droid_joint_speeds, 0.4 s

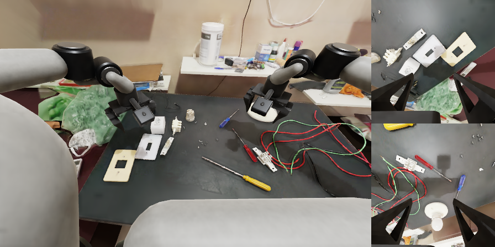R joints -34 72 -23 -128 -13 -14 -94, 450 -210 140, 0 0 -100, 64 77 0, 89. L joints -65 76 -63 -119 -12 -17 -77, 417 219 134, -1 0 -100, -64 77 1, 89. Torso joints 480. Base. Camera 66 60 487, 70 -1 -71, -1 -100 0

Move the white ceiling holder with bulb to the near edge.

[0.00, 0.00, 0.00, 0.00, 0.00, 0.00, 0.00, 0.01, 0.00, 0.00, 0.00, 0.00, 0.00, 0.00, 0.00, 0.01, 0.000, 0.022, 0.006, 0.003]
